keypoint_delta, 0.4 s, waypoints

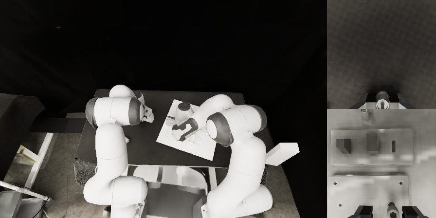R 121 1111 598, 0 100 1, 94 0 -35, 32. L -159 1134 694, 0 100 0, 94 0 -34, 13. Camera 1152, 1 82 57, 100 -1 0

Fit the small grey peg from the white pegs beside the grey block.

R515470497500500497500500495 L510470500488500504512500496
